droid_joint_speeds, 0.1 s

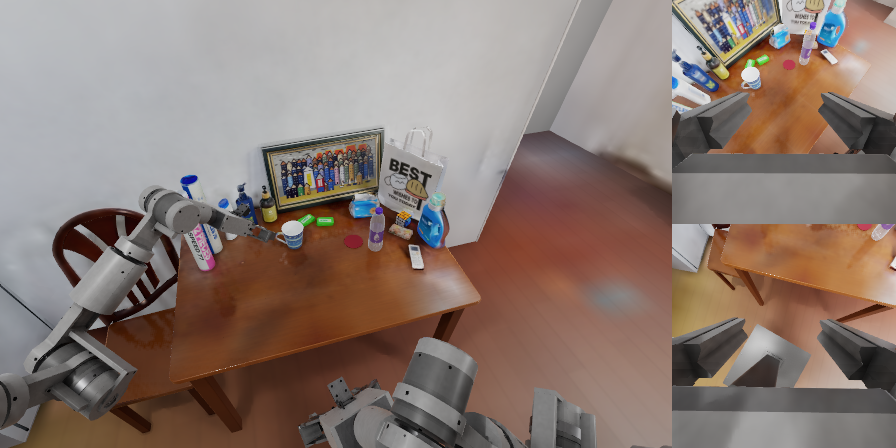R joints 122 -114 -131 -107 -7 118 34, 302 6 430, 37 21 -90, 48 -88 0, 74. L joints 49 90 -79 -80 -16 74 -1, 763 218 437, 54 -37 -76, -56 -83 1, 74. Torso joints 235. Base. Camera 104 0 1082, 73 1 -69, 0 -100 -1

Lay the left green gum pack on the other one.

[0.00, 0.00, 0.00, 0.00, 0.00, 0.00, 0.00, 0.00, 0.00, 0.00, 0.00, 0.00, 0.00, 0.00, 0.00, 0.00, 0.000, 0.049, -0.012, 0.01]
